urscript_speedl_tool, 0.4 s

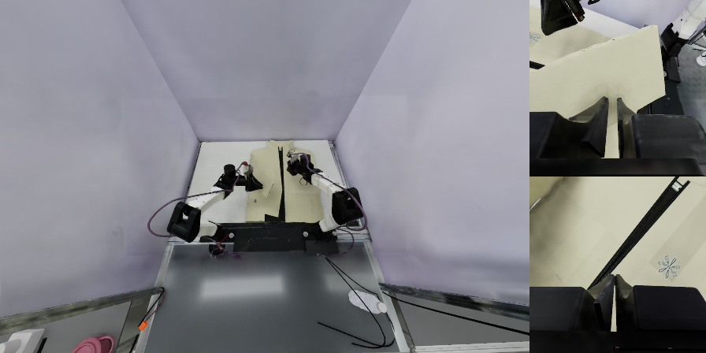R 150 823 549, -52 55 65, 78 0 62, 0. L -29 757 389, 99 14 6, 10 -31 -94, 10. Camera 959, -1 86 51, 100 1 0

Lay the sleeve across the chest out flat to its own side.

speedl(in_tool([0.029, -0.102, 0.091, 0.16, 0.03, -0.08]), a=5) # right
rq_move(255) # right
speedl(in_tool([0.005, -0.001, -0.026, -0.01, 0.11, 0.00]), a=5) # left
rq_move(255) # left
